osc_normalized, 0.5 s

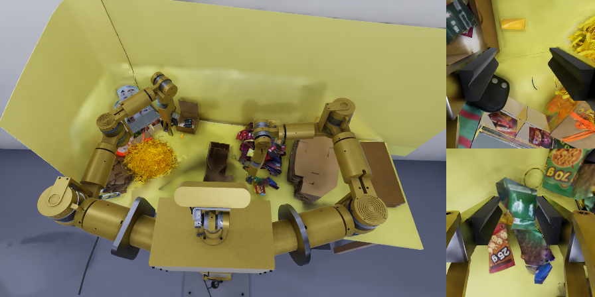R 305 -174 32, 2 -1 -100, 88 -48 2, 39. L 564 257 77, 0 0 -100, -96 28 0, 57. Camera -174 -20 1198, 49 0 -87, 2 -100 1

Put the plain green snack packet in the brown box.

[-0.003, -0.006, 0.185, 0.013, 0.013, -0.002, 0.28, 0.000, 0.000, 0.000, 0.000, 0.000, 0.000, -0.23]
